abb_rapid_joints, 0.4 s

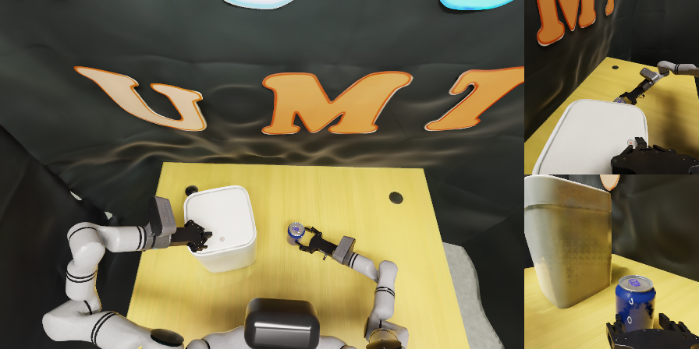R joints 20 117 -62 -41 -93 -74 66, 408 -116 65, 49 80 -34, 85 -53 0, 64. L joints -22 -63 58 104 68 100 -155, 304 191 372, 29 -66 -69, -91 -41 0, 0. Camera 33 15 1216, 49 3 -87, 4 -100 -1
T_ROB_R: MoveAbsJ [20.1,116.8,-62.5,-40.8,-92.8,-73.8,66.0], vmax, fine, tool0;
T_ROB_R: g_MoveTo 64.2;
T_ROB_L: MoveAbsJ [-22.2,-62.6,58.1,104.3,67.7,99.7,-155.4], vmax, fine, tool0;
T_ROB_L: g_MoveTo 0.0;

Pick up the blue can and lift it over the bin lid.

T_ROB_R: MoveAbsJ [21.1,116.9,-67.4,-40.3,-89.4,-70.2,66.6], vmax, fine, tool0;
